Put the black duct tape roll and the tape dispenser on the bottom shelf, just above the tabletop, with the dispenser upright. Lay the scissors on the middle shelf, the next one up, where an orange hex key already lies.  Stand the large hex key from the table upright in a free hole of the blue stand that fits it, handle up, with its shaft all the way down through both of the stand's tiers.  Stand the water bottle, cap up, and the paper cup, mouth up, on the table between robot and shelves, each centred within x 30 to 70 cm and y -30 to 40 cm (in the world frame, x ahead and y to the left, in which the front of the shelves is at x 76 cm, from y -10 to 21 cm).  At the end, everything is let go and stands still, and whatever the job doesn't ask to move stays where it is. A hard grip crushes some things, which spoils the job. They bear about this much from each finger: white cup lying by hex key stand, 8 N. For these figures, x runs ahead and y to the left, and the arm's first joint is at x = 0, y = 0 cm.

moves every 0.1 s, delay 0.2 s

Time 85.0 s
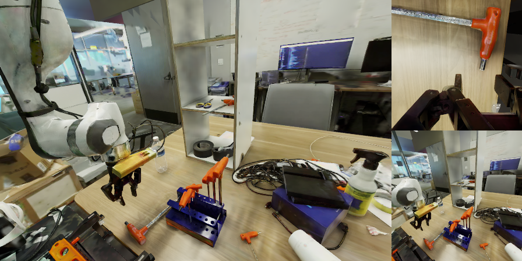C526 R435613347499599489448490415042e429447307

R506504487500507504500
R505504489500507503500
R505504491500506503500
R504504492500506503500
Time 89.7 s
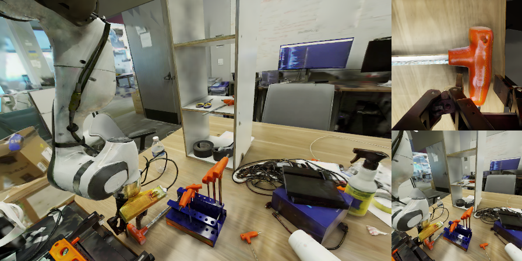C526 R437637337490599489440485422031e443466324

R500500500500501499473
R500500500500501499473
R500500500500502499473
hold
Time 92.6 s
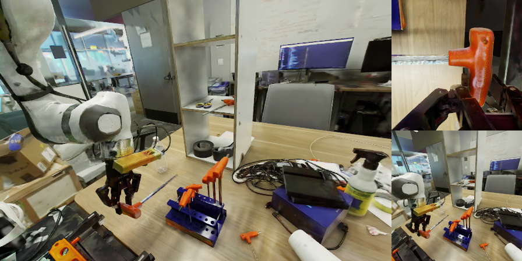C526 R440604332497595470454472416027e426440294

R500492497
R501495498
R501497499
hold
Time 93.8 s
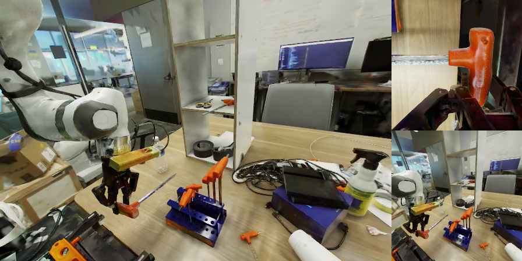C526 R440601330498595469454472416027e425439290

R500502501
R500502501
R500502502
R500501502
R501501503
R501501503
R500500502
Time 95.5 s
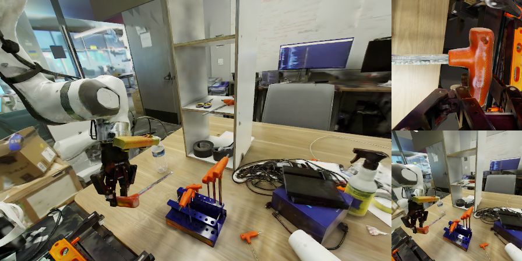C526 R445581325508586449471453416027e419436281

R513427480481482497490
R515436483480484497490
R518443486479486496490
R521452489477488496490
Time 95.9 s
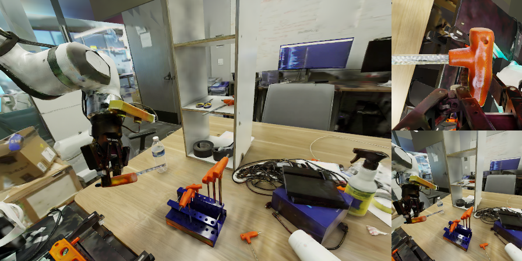C526 R449563320519576438482440422027e415435273

R524458492476489495490
R527467495475491494490
R529474498473493494490
R530478500472494494490
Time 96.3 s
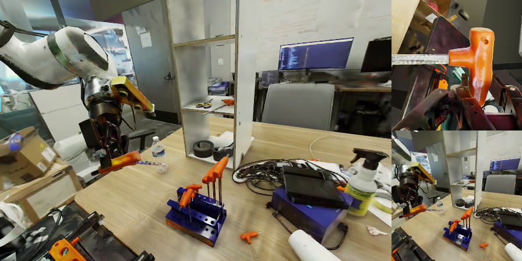C526 R458548315533557425486424437027e416436277

R531480502472495494490
R532480502472495493490
R532479502472495493490
R532479502472496493490
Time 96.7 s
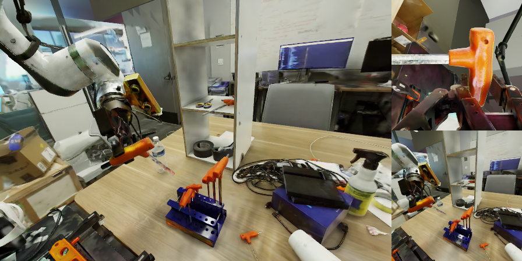C526 R467543314541536416483412455027e421438288

R532480502473496493490
R531487502475497493490
R529494503477497494490
R525507504481498495490
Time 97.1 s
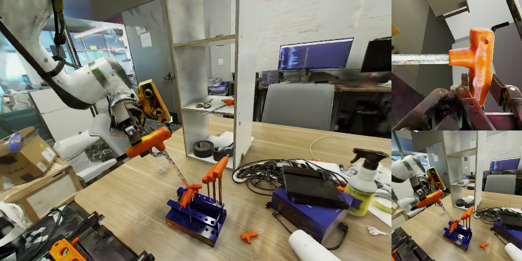C526 R477538314548510413478405477027e426443300

R522516505484499496490
R517527506488500497490
R513532507491500497490
R508525506494501496490
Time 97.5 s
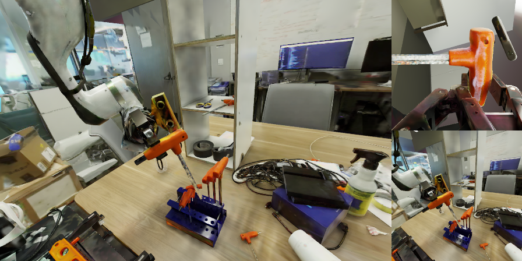C526 R485542315551496414476403491027e432450310

R505524506497501496490
R504522506498501496490
R503521505499501496490
R503516504500500497490
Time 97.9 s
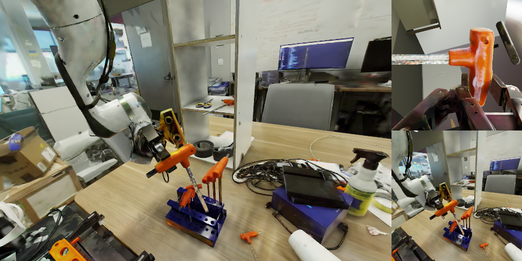C526 R487551316551491414475403496027e436457318

R502515502500500497490
R502512502500500497490
R502511501501500497490
R502510501501500497490
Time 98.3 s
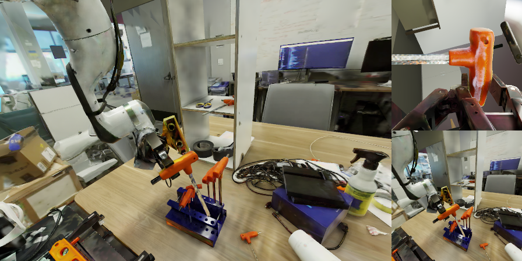C526 R488556317551490415475403496027e438461322

R501507500501500497490
R501506500500500497490
R501507500500500497490
R501508500500500497490
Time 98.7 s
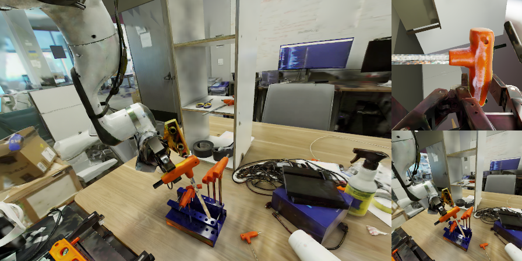C526 R488559317551491414475403496027e439463323

R500506500500500497490
R500504500500500497490
R500501499501500497490
R500500499501500497490
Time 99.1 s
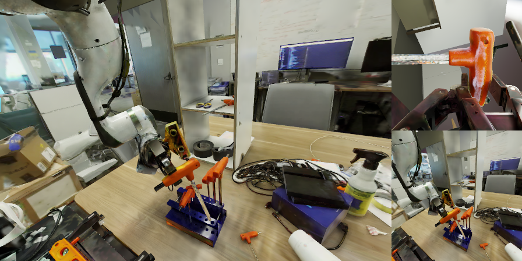C526 R489561317551490414475403496027e439464324

R500499499501500497490
R500498499501500497490
hold
hold
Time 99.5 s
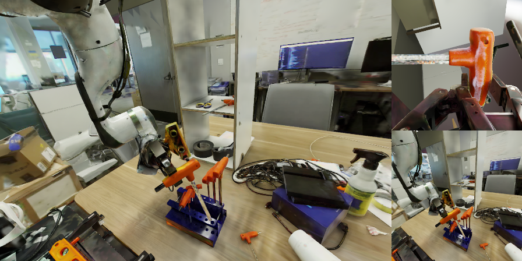C526 R489561317551490414474404496027e439465325

hold
R498499501
R498499501
hold
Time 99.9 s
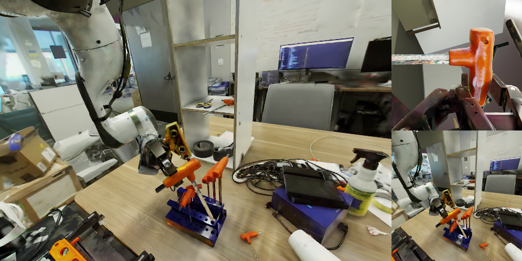C526 R489561317551490414473404495027e439465325

hold
hold
hold
hold
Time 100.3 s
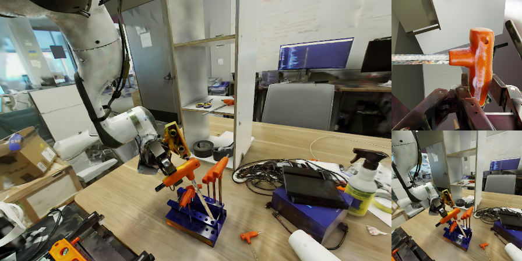C526 R489561317551490415472404495027e439465325

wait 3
R500500499
R501501499
R502501498
R503502498
R503503498
R503504499
R503505499
R502506499
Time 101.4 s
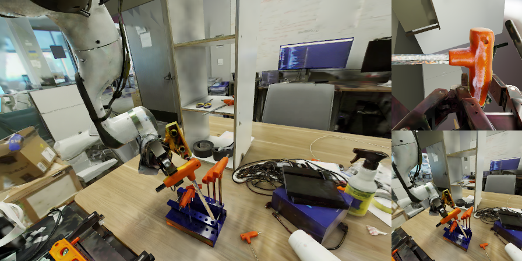C526 R489561317551490414472404495027e439465325

R502507500
R502508500
R502508500
R502509500
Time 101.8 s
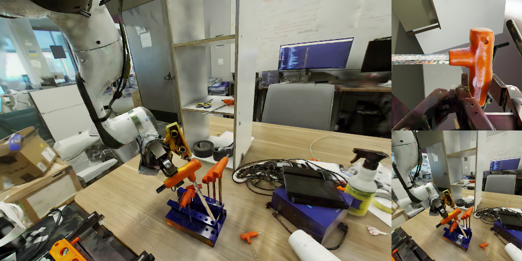C526 R489562317551490414473404495027e439465325

R502510501
R502510501
R502510501
R502512502
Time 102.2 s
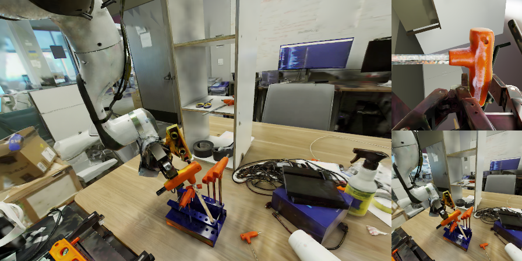C526 R489563317551490414473404495027e439466326

R502512501
R502511501
R502509501
R502507501
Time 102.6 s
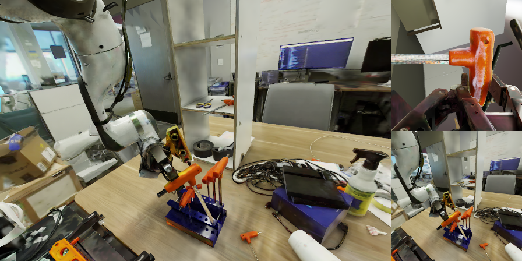C526 R489565317551490414473404495027e440467326

R502505501
R502504501
R502504501
R502504500
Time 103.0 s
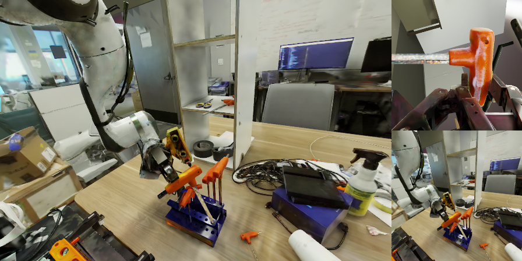C526 R490566317551490414473404495027e440468327

R501503500
R501502500
hold
hold
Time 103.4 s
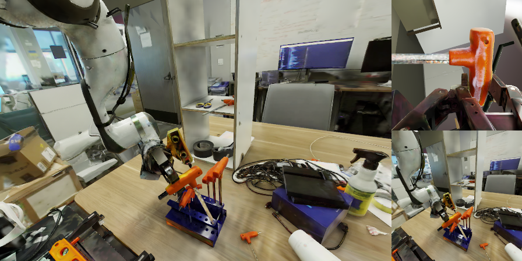C526 R490567317551490414473404495027e440469327

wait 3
R503498502498500501490
R505498504497500503490
R507497506496500504490
R509496508495500505490
R509495509495500506490
R508495509495500505490
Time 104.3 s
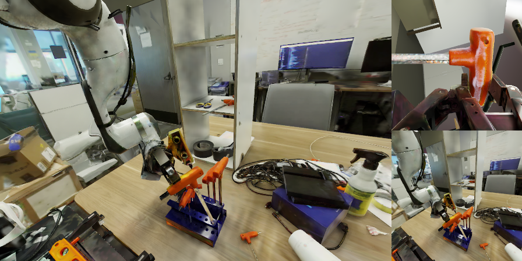C526 R491567318551490414474403496027e441469328

R508495509494500505490
R508495510494500505490
R508495511494500505490
R508495511493500506490
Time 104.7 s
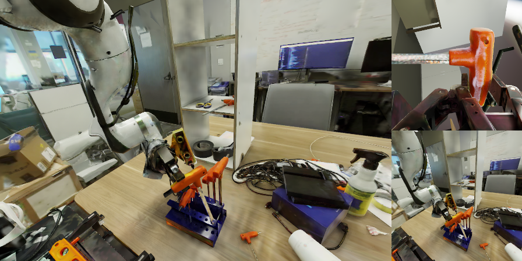C526 R493567319551490414478402499027e442470328

R509495511493500506490
R509496511493500506490
R509496511493500506490
R509497511493500505490
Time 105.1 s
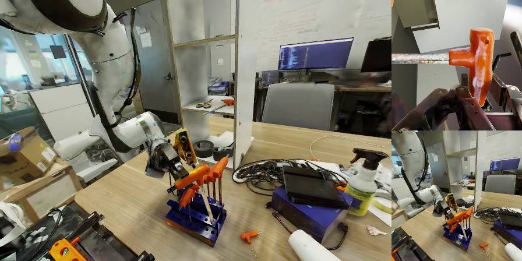C526 R495567321551489415482402503027e442472329

R509497511493500505490
R509497511494500505490
R507496509494500505490
R507496509494500505490
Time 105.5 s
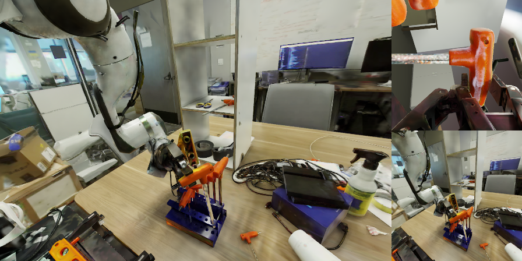C526 R497567323552487415486401506027e443473330

R507496510494500505490
R508496511494500505490
R509496511494500505490
R509497511494500505490
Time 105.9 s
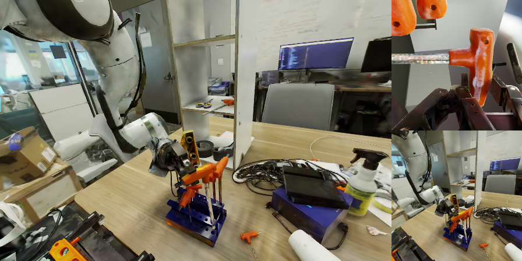C526 R499567325552487416490401509027e444475330

R507497510494500505490
R507497510494500505490
R507497510494500505490
R508498511494499505490
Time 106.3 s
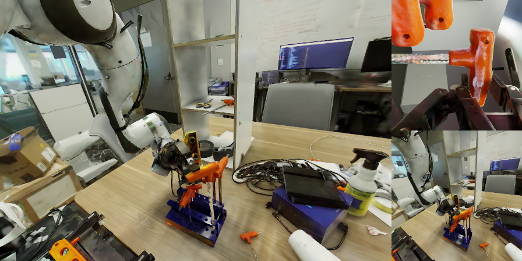C526 R501568327552486416494401513027e444476331

R509498511493500505490
R507497509494500504490
R506499509495500504490
R506501509495500504490
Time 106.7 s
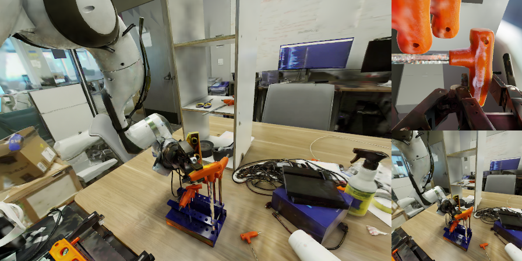C526 R503568328553485417497401516027e445478332

R505500508495500503490
R504501507496500502490
R502503506496500502490
R502502505497499502490
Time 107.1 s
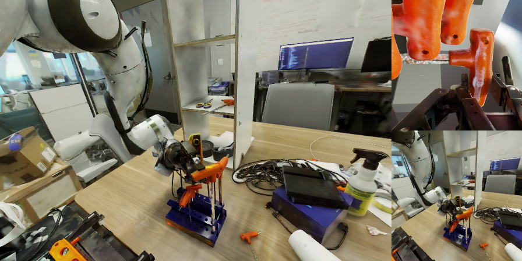C526 R504570329553485417499401517027e445480332

R501502505497499501490
R501500505497499501490
R501500505
R501500505
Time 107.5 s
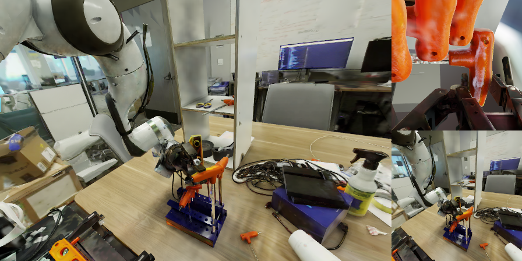C526 R504571329553484417499402518027e446481333

R501500505
R501500505
R501500505
R501500504
R500500502
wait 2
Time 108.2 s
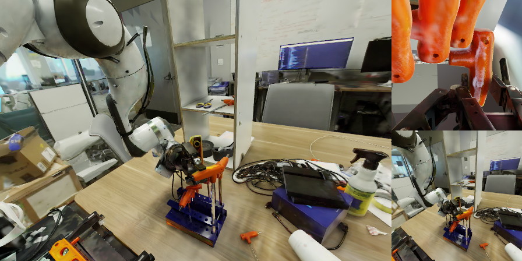C526 R504571330554483418499402520027e445482334

hold
R500502500
R500503499
R500505499
R500507499
R500510499
R499513498
R499516498
R500519497
R500500500500500500490
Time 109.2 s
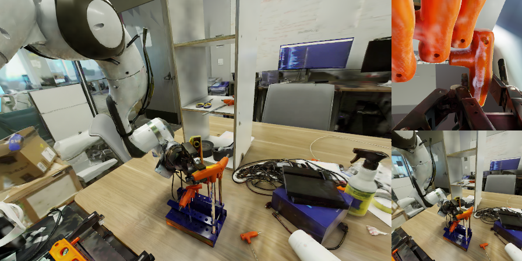C526 R504571331554481418499402521027e445483334

R500500500
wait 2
R502500498
R505500496502500502490
R506501495503500503490
R508502493504501505490
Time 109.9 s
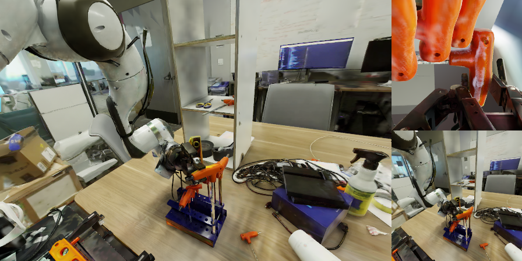C526 R504571331554481418499402522027e445483334

R507502491505501504490
R505503489506500503490
R500503489506500500490
R496503490506499498490
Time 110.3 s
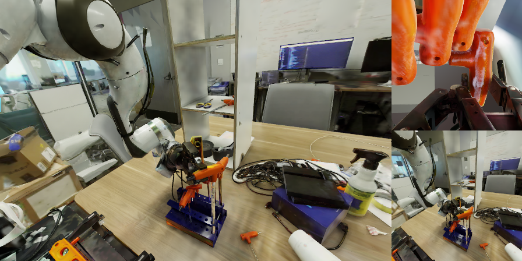C526 R505571331554482418501402522027e445483334

R494503492504499497490
R492503494503499495490
R493503497501499496490
R493503500500499496490
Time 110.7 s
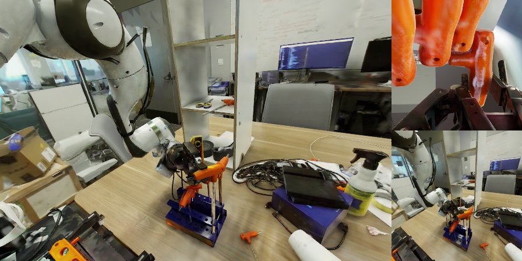C526 R505571331554482418500402521027e445482334

R496503502499500498490
R499503503498500499490
R503503502498501501490
R507503501499501503490
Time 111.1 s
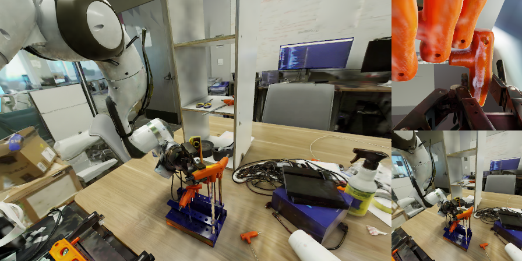C526 R504571331555480419499403523027e444483335

R508502498501501504490
R508502495503501505490
R507503492505501504490
R505503489507501503490
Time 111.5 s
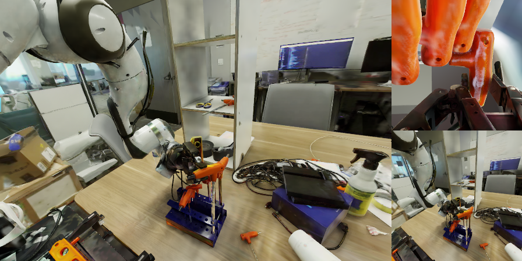C526 R505571332555480419501403524027e445484335

R502503487508501501490
R499503485508500500490
R496504488507500499490
R494505491505500497490
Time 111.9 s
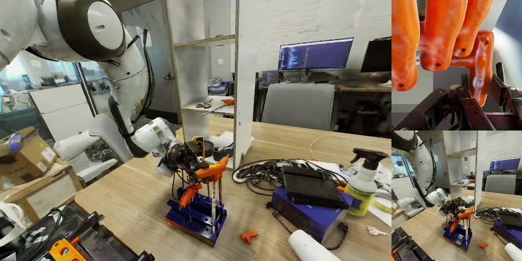C526 R507571331554482418503403523027e445483334

R494508493504500497490
R494510494503500498490
R494513494503500498490
R494516494503500498490
R494517494503500498490
R500500500500500500490
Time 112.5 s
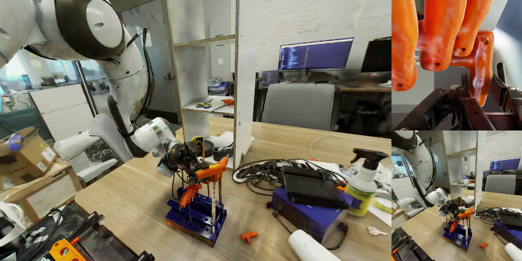C526 R506571331555482418502403523027e445483334

R500500500
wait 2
R500499499
R500498498
R500497496503500500490
R500497493504500500490
R500497490506500500490
R500497487508501500490
R500497487508501500490
R499498487508500500490
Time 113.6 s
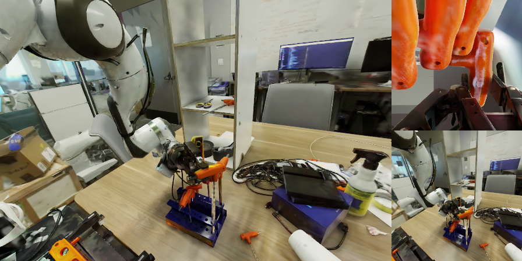C526 R506571331555482418502403522027e445482334

R498498488507500500490
R497497489506500499490
R496497490506500499490
R496497491505501499490
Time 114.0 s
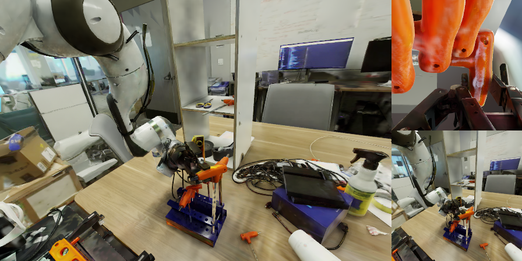C526 R507571330555485418503402520027e445480333

R496497492505501499490
R496497494504501499490
R497497496
R497498499
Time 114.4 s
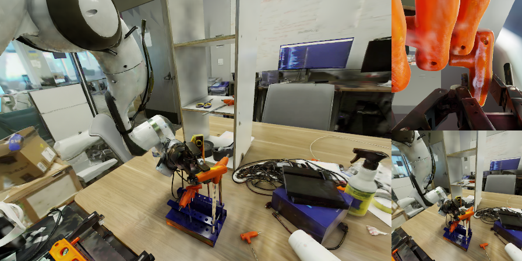C526 R507570328555488417502401516027e445478332

R498500500
R499501501
R499502501
R500502501
